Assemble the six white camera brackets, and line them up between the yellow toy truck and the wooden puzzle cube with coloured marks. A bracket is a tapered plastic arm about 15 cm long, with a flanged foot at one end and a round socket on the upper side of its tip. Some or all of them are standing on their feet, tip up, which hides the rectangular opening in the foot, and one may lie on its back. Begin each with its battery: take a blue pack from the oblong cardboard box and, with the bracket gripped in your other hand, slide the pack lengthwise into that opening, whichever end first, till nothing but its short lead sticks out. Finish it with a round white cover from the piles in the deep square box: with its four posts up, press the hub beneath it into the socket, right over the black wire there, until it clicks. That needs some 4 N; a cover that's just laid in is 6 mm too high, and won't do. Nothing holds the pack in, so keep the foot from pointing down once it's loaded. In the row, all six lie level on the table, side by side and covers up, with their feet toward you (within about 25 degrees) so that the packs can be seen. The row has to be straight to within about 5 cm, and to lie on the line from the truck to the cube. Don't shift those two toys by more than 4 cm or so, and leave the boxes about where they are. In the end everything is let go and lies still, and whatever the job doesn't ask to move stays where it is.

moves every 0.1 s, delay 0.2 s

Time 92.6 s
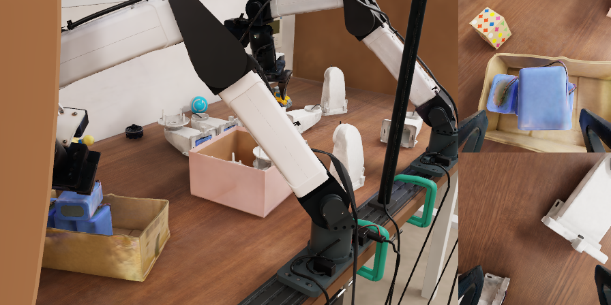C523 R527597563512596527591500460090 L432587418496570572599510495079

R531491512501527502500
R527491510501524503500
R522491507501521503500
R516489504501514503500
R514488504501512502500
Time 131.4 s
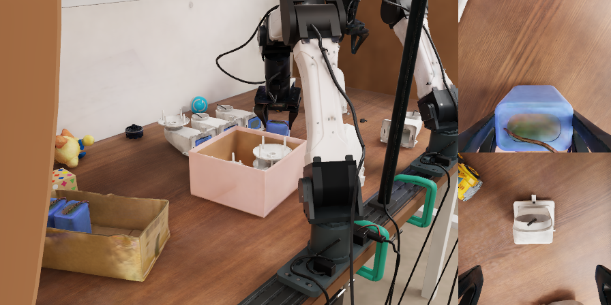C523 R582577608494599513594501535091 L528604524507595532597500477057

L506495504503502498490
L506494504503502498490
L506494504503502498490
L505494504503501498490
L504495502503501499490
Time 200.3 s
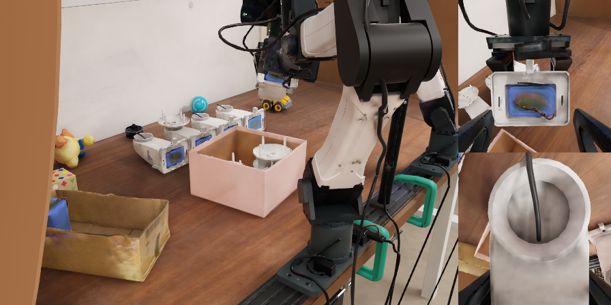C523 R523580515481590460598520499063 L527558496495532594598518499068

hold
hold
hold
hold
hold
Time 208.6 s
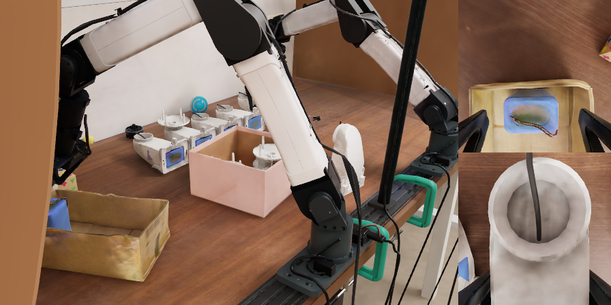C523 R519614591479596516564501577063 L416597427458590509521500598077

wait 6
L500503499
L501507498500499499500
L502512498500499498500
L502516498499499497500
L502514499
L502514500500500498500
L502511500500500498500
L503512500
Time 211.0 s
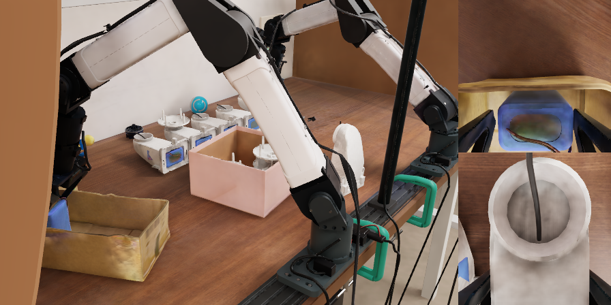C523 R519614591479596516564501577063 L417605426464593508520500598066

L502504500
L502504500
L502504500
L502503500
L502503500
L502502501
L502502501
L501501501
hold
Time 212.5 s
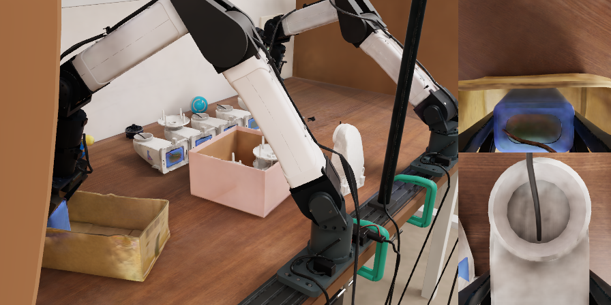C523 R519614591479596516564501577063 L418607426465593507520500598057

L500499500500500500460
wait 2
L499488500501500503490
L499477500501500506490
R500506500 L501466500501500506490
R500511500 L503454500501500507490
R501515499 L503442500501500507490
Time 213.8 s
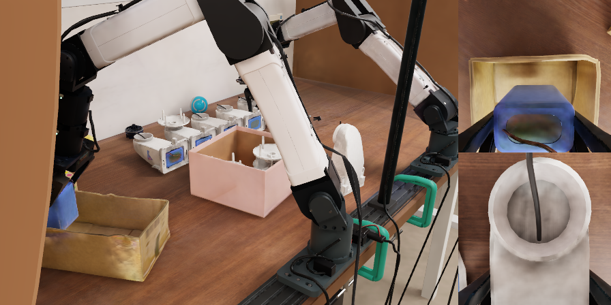C523 R519618591479596516564501577063 L423594425468594507520500598057

R502503498499500499516 L511435524502510510490
R503486497 L519431535502515509490
R502468497 L525427542502518509490
R499467501 L516438533503514510490
R493459507503500504500 L514444530503514510490
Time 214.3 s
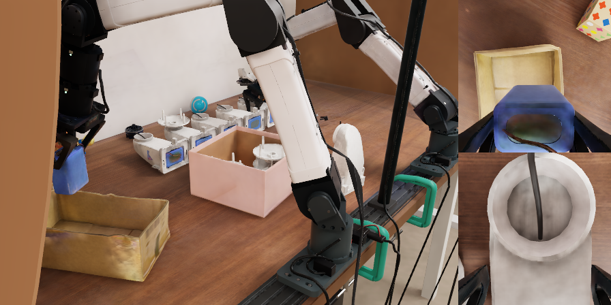C523 R521617589482598513564501577081 L430579432469595509529500596057

R496456504503500503500 L518451529503514508490
R494448505503500504500 L524452531503515507490
R494457505503500504500 L518454528504513508490
R499465493503501504500 L519452528505513508490
R507474477 L522454530505514508490
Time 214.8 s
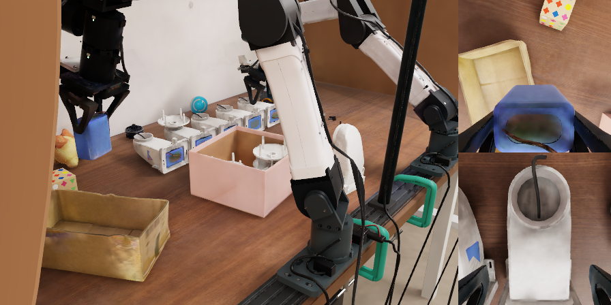C523 R519604591481597515564501577081 L437570443470594513544501590057

R513472465501501501500 L528454535504517507490
R505469472502501502500 L523457530505514507490
R504468472503501503500 L523458529506514507490
R509473470502502502500 L526460530506515507490
R514475464 L532460535505517506490
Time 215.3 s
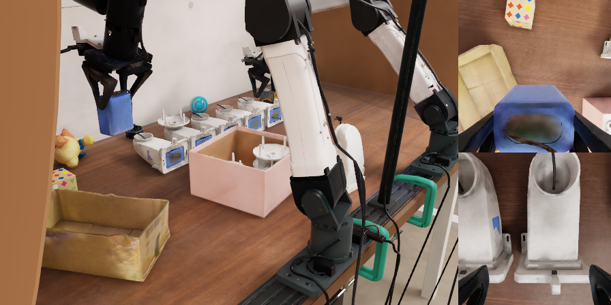C523 R523599580480597513564502577081 L445564453472594517556502583057

R509476474502502501500 L526461529506514506490
R508475474503502501500 L526463528506514506490
R512478471502503500500 L528466530506515505490
R515479464502503500500 L533466534506517505490
R510479473503503501500 L527468528506514505490
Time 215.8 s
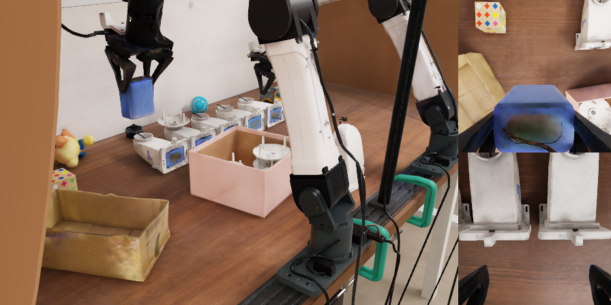C523 R528594567482598512565503576081 L455560465475595521568502573057

R510479473503503501505 L527472527506514504490
R513481471502503501505 L529474529505515504490
R516481465502503500500 L534476535505517503490
R512482473502503501500 L527478527505514503490
R513483473502503500500 L525484527504514502490
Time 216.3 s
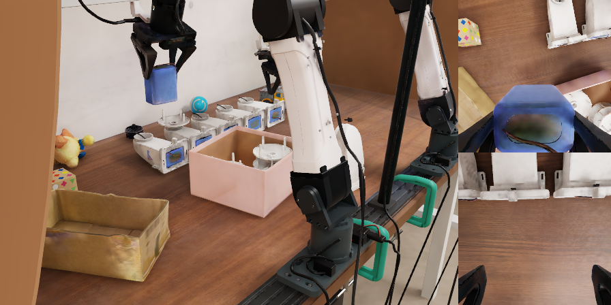C523 R532590554483598511566503575086 L466557477478594527580502560057

R516486469501503499500 L527489529504515501490
R518485463501503499500 L532491535503517501490
R514485472502503500500 L526492529503514500490
R514486473502504500500 L525493529504514500490
R517488471502504499500 L527495530504515500490
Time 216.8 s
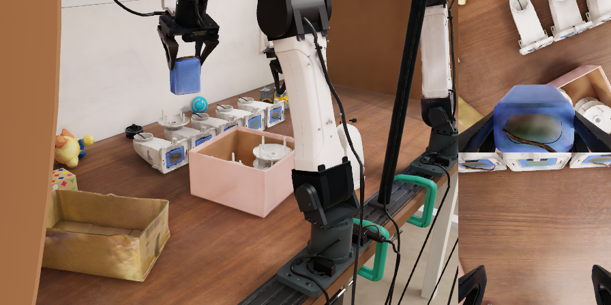C523 R536585540483598511566503575086 L476557488482594530589502546057

R519488464501504499500 L531496535504517500490
R515488474502504500500 L525494530504514500490
R515488474502504500500 L524496530505514500490
R517490471502504499500 L525497532505515501490
R519489464501504499500 L531499537505517500490
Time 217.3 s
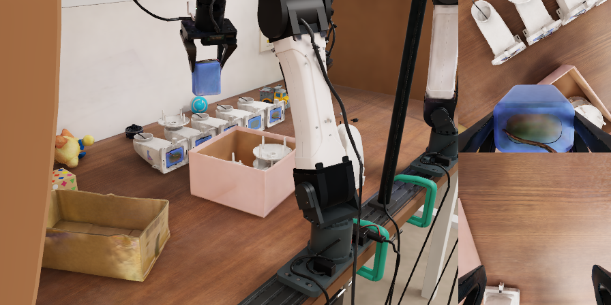C523 R541582528484598511568503574086 L485561497488595530595502532057

R515490475502504500500 L526498529504514499490
R515491476502505501505 L525500529505514499490
R518492472502505499505 L525500530506514500490
R519491465501504499500 L530503535505516500490
R514492476502505500500 L527502527504514499490
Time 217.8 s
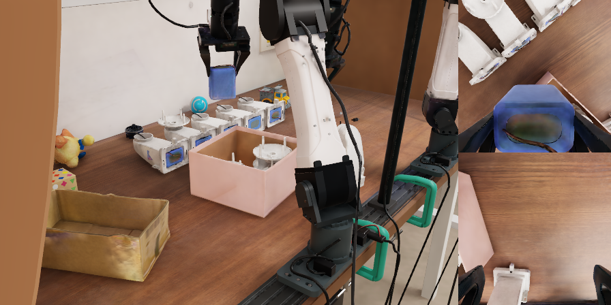C523 R546580514486598510568502573090 L494566508492594532598502518057

R515493477502505501500 L525505527504513498490
R518494473502505500500 L524506528505513499490
R520493466502505500500 L528511531504515499490
R515494477502506501500 L526507525504513498490
R515495478502506500500 L524510523504513498490
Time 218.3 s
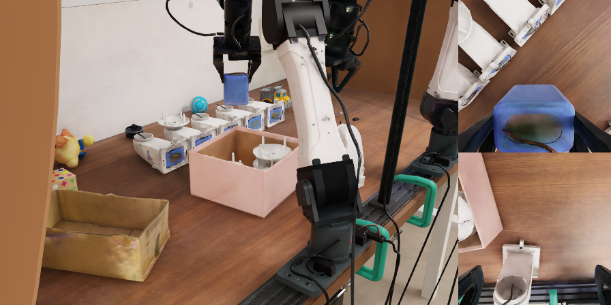C523 R551578499487599509568502573090 L503574518497595532600502504057

R517496474502506500500 L522510523505512498490
R519495466501505500500 L525519523503513498490
R514495478502506501500 L523518515500511497490
R514496479502507501500 L520523510500510497490
R514496475502506502500 L515524508501508497490
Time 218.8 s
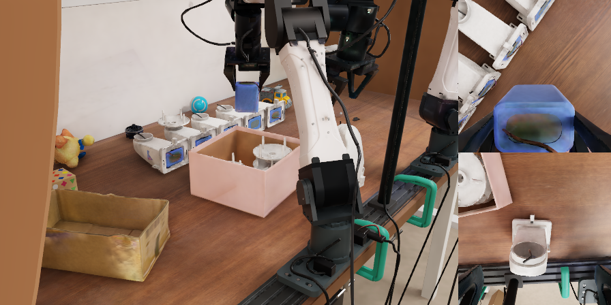C523 R557578486489599509570501572090 L510583526501594534600501492057

R515497470501505501500 L514526507501508498490
R511497479501506501500 L514520505501507497490
R506497491502506501500 L513519503501506497490
R501497498502505501500 L511516502501505497490
R500496501502503501500 L510514501501505498490
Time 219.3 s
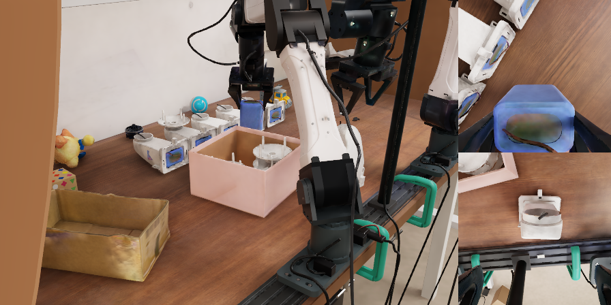C523 R562578475490599508572501569090 L511594528503594534599501489057

R499496502 L509511502501505498490
R499496502 L509508502502505498490
R499496502 L509506503502504498490
R498496501 L509505502501504497490
R498497501 L508503502502504498490
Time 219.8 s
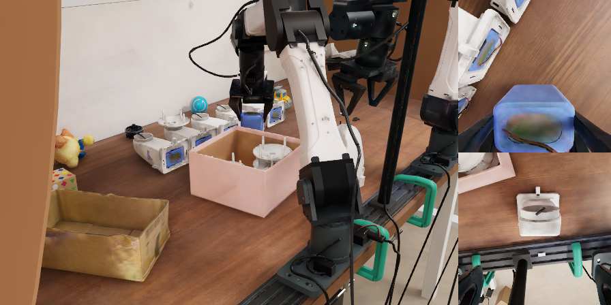C523 R562578475491599509574501567090 L512601527503594533599501488057

R498498501 L508504503502504498490
L508504502501504497490
L508499503502504498490
L508498504502504498490
L508497503502504498490
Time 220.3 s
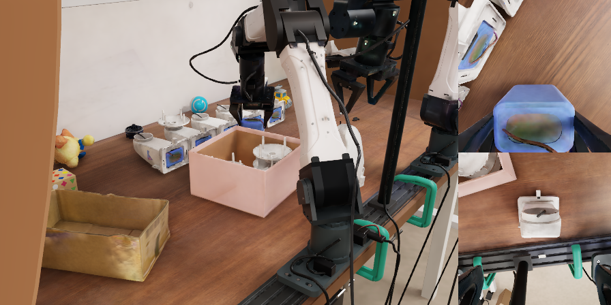C523 R562577476489599511574501567090 L512604527503594533599501488057

L508495504502504498490
L508496504502504498490
L507495504502504498490
L507495504502504498490
L506495504502503498490
L504495503
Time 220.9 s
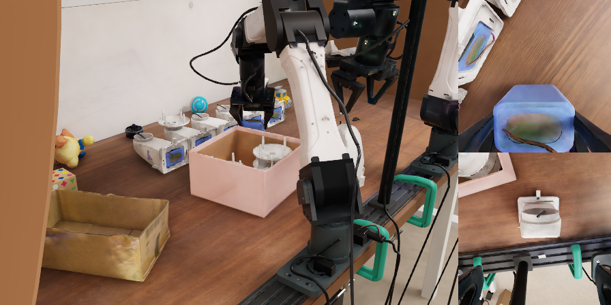C523 R562577476489599511574501567090 L513604527505594533599500486057

L502496503
L500496502
L499496502
L499496502
L499496502
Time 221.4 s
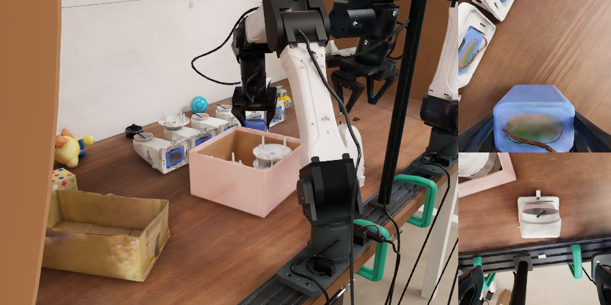C523 R562577476489599511574501567090 L514604527507594534599499484057

L499496502
L499496502
L499497502
L499497501
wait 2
R500513504 L499504500
R500525507500500501500 L499510500
R503524508 L500510499
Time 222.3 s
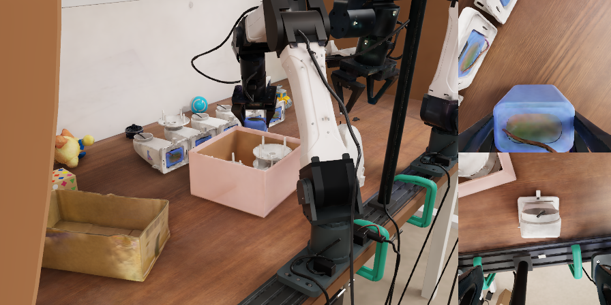C523 R562577475489599510574501567090 L514603528507594535599499484057

R505523511 L500515496
R502521509 L501518493496500500490
R503523510501499501500 L501521492496500499490
R504516508 L502522491495500499490
R503513508 L502521490495500499490
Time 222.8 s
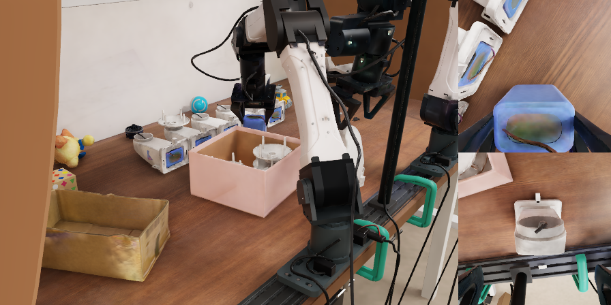C523 R561587477489599511574501567090 L513602530506592538599500484057

R501512508 L502521490495500499490
R502512508 L502521490495500499490
R503512507 L502521490495500499490
R502511507 L502520491495500499490
R502511507 L501517492496500499490
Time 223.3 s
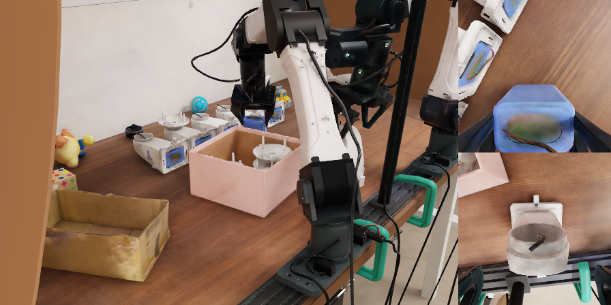C523 R561592478489599511574501567090 L513604530506592538599500484057

R502512507 L501514494497500500490
R502510506 L501513494497500500490
R503507506 L500510495497500500490
R503505506 L500506497
R503505506 L500503498
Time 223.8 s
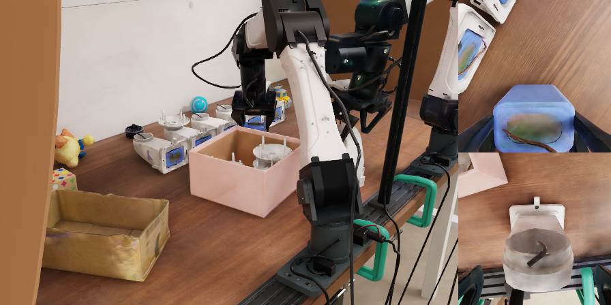C523 R561594478488599510574502567090 L514607528507593535599499484057

R503505506 L500502498
R503505506 L499500499
R502503504 L499500500
R501500502
hold
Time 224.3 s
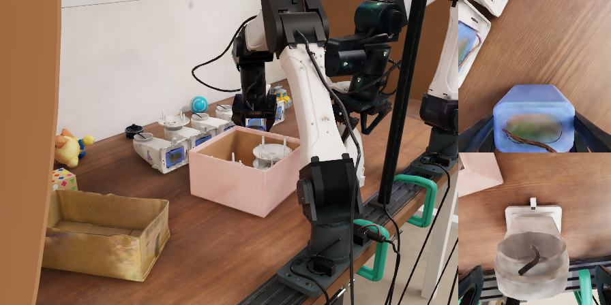C523 R561595480489599511574500567090 L514609527507594534599499484057

hold
R497507500 L499499501500499500522
R495515500 L499499501500500500522
R498516501501500499494 L499484501500500500518
R501515502501500497494 L499469501
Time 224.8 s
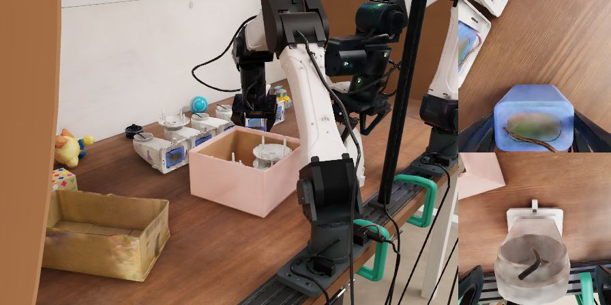C523 R560596480486598510574504567090 L514609527507594534599499484077

R502510501501500497500 L499470503
R501507501501500497490 L497466496505504501500
R501505500501500497490 L497463484506508500500
R501505500501500497460 L496457471507514500500
R501504499501500498460 L494455464509517499500
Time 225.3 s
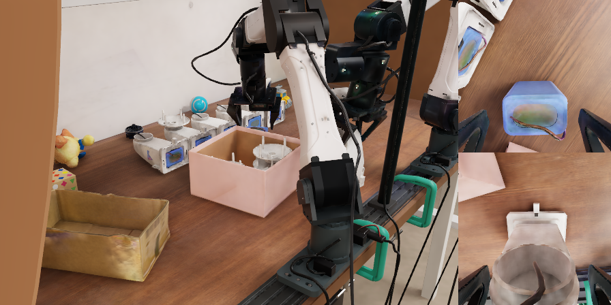C523 R560599480487599511574503567075 L514603526507594533598499481077

R501504499501500498460 L493465468508515498500
R501504499501500498460 L496470467507517498507
R501504499501500498460 L499473464507519497507
R501504499 L500475468507517497500
R501488499 L498469466509519497500
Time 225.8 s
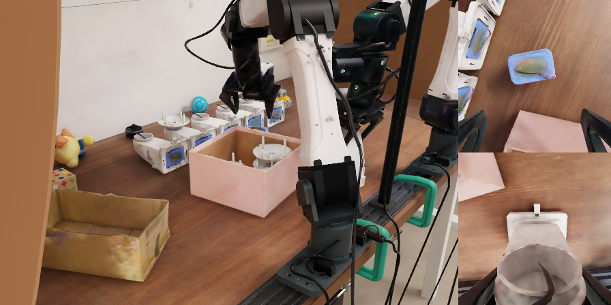C523 R560599480487599511574502567056 L512592514514592537593501462084

R501471499 L499467460510522497500
R498457498 L500467458510522497505
R491449495497500505490 L500466462511522497505
R492454495497500505490 L503471469511520497500
R491453496495498507490 L503474471510519497500
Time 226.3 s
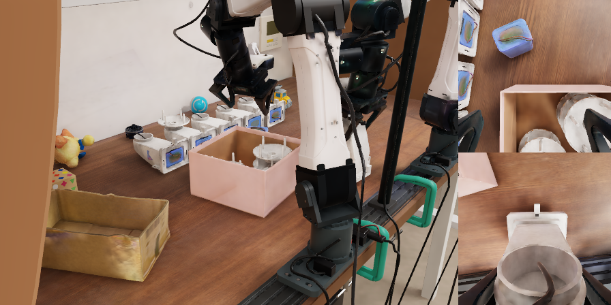C523 R561590481493599514574496567056 L509582499525589539582502443088

R490450496494495509490 L503475470510519497500
R489447497492493510490 L502474470511519498500
R493460497493494508490 L502477481510514499500
R492461497492492509490 L502475479511514499505
R492458497491489510490 L502472474511516498505
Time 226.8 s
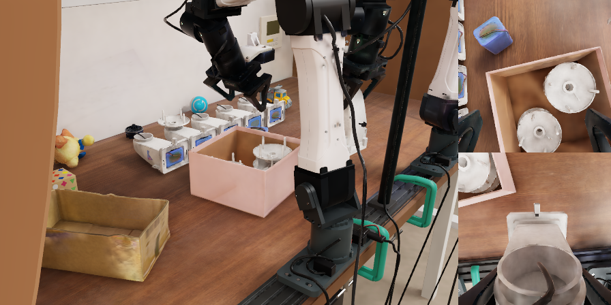C523 R558574481485598510571504570056 L508575487535585538568505427088

R491455497490488511490 L499469474512515498500
R491454497490484514490 L497463472515519500500
R490456497490482515490 L497460468517522500500
R490458497491480517490 L497467479516517502500
R488460496492478519490 L498477494515511503500
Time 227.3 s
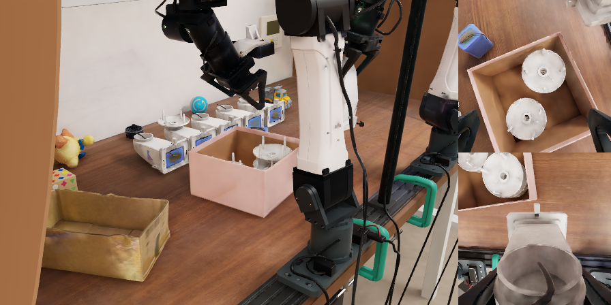C523 R553562482474597499560517578056 L507569473548582533554502416093

R488464495493477521490 L502484501511506502500
R488467495494477521490 L503485500508502500500
R491473495496478521490 L503485500506500499500
R493481495498478520490 L502485500505499499500
R495488494501479519490 L502487500505499500500
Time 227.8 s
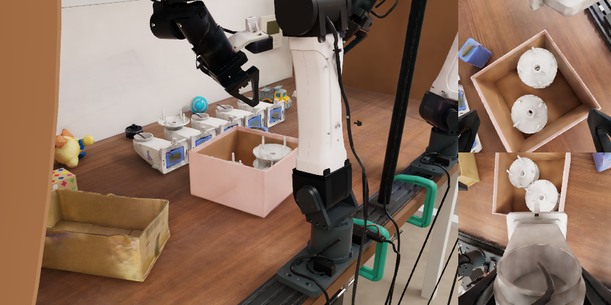C523 R546550484451586485535535587056 L506566471549580535544511411093

R495491494502479520490 L501492500503499500500
R495495494503480520490 L501496500
R496497495504480520490
R496500495506481520490
R496502494507482520490
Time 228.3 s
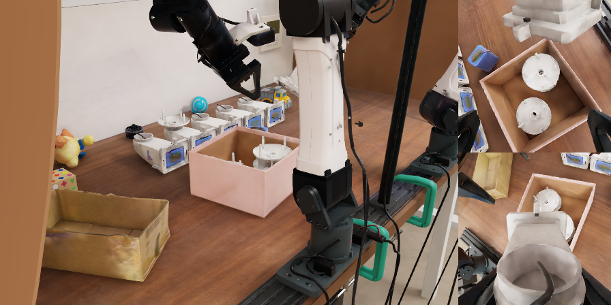C523 R540549485434571478507536593056 L507562471549578539544516412093

R497505494508482520490
R497507494508483520490
R497510495509484520490
R497513494510485520490
R497517494511485520490
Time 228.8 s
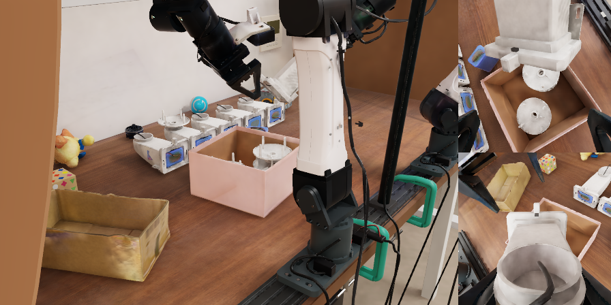C523 R535554486420554473483523596056 L507562471549578539544516412093

R498520494512486520490
R498525494513487519490
R498528494514488518490
R501519494510490512490
R501521494509491509490 L506502504500501499500
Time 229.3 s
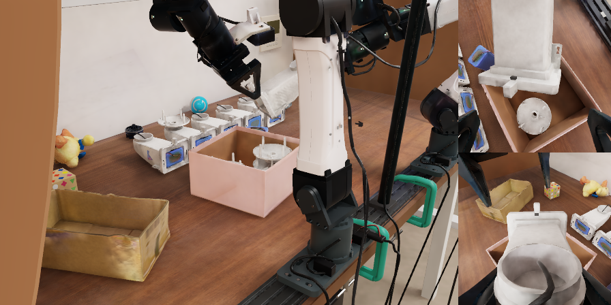C523 R531564486411534471468499595056 L507562471549578539544516412093

R499517494507492511490 L510502507500502499500
R499518494507492510490 L513502509
R500519494506493506490 L515502509500503499500
R501510494504494504490 L511502507
R502502494502495503490 L512502506500502499500
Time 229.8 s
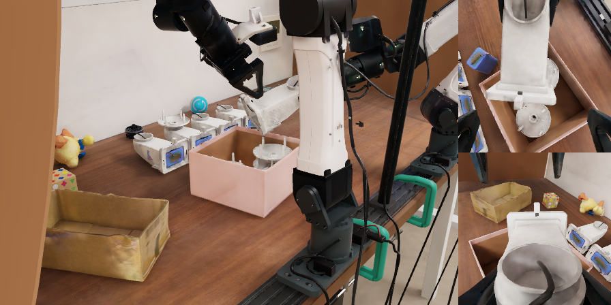C523 R529573486409526469464484592056 L509562473550578537544515411093

R503496494501496503490 L512502507500503499500
R502494495500496503490 L514502507501503499500
R502494495499496502490 L513501507
R502494495499496502490 L513501507501502499500
R502495495499497502490 L514501506500503499500
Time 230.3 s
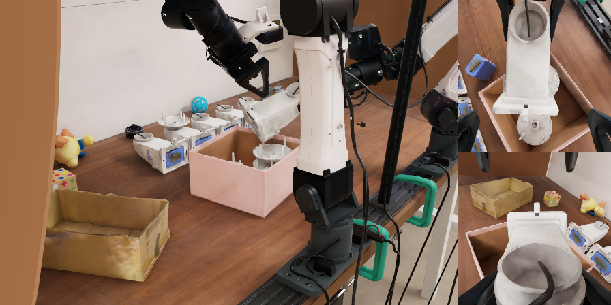C523 R529575486409526468463482591056 L512562474550578536541515410093

R501495496 L513502506
R501496498 L509501504
R501497499 L507501503
R501498499 L506501502
L506501502
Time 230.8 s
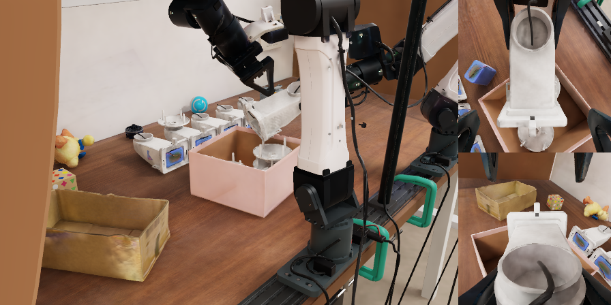C523 R530574484409525466461482590056 L514562476551578535540514409093

L506501502
L506501502
L505501501
L504501500
L503501500
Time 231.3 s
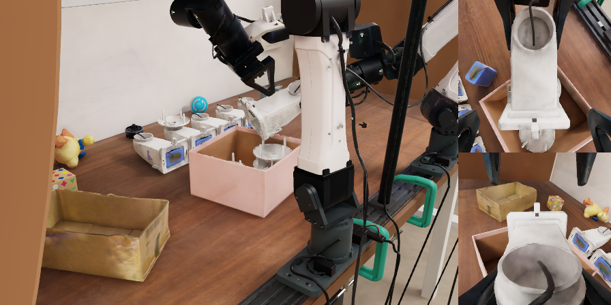C523 R530573484409524465461481590056 L515562476552578535539514409093

L502500500
hold
hold
hold
hold
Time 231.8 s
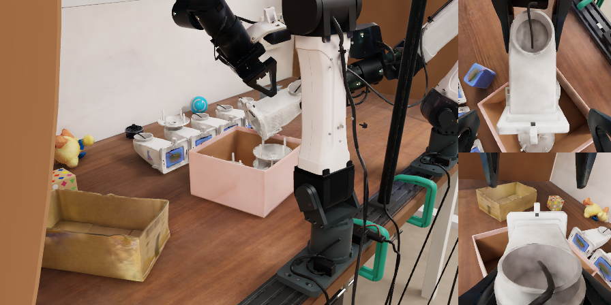C523 R530573484409524465461481590056 L516563476552578535539514409093

hold
L507512504502500499500
L514523508503500498500
L516522505501500497500
L516519505500499497500
L513516507
L513515506
